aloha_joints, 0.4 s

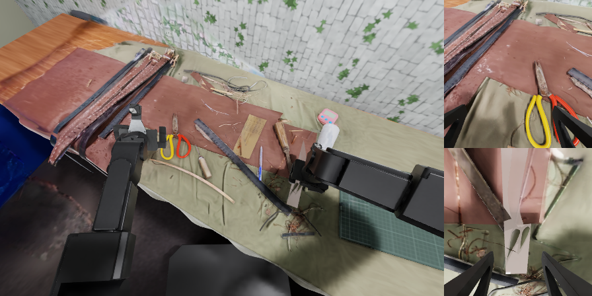R joints -28 37 67 -92 -90 -68 39, 436 -236 44, 2 0 -100, -39 -92 -1, 56. L joints 5 -8 1 86 0 0 -35, 598 270 135, 82 9 -56, 2 -99 -13, 99. Torso joints 0. Base. Camera 216 25 665, 50 0 -86, -2 -100 0
[0.081, -0.132, 0.012, 1.494, -0.004, 0.000, -0.606, 0.99, -0.489, 0.651, 1.177, -1.613, -1.564, -1.180, 0.686, 0.56, 0.000, 0.000, 0.000, 0.000]

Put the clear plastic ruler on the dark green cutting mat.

[0.081, -0.132, 0.012, 1.494, -0.004, 0.000, -0.606, 0.99, -0.478, 0.637, 1.177, -1.575, -1.564, -1.151, 0.675, 0.57, 0.000, 0.000, 0.000, 0.000]
